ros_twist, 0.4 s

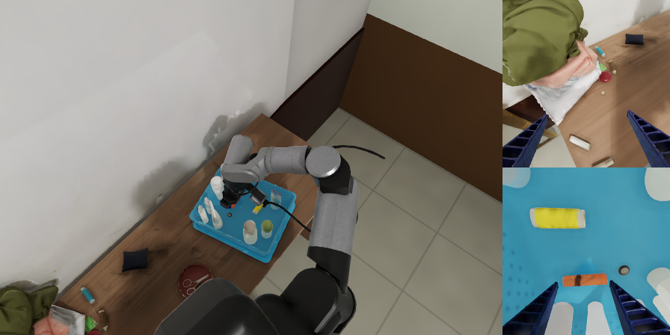R 409 -337 27, 1 0 -100, -21 98 0, 70. L 245 402 204, 73 -35 -59, -43 -90 0, 103. Camera 25 -61 1063, 37 -34 -87, -70 -71 -2

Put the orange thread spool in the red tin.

right_twist: {linear: {x: 0.000, y: 0.001, z: -0.014}, angular: {x: 0.00, y: 0.00, z: 0.00}}
right_gripper: {position: 0.071}
left_twist: {linear: {x: 0.000, y: 0.000, z: 0.000}, angular: {x: 0.00, y: 0.00, z: 0.00}}
left_gripper: {position: 0.103}
